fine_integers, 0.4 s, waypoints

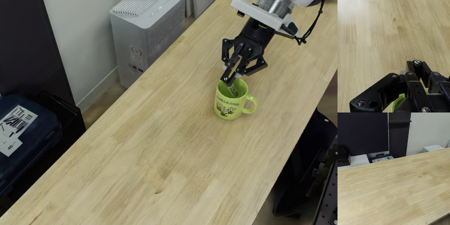R 479 -290 169, 19 74 -64, 97 -26 -1, 17. Camera 294 363 862, 30 -55 -78, -88 -48 0
47904,-28986,16907,-19482,-14896,-9053,1715

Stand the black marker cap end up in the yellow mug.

48133,-30161,12997,-19662,-15069,-8922,15
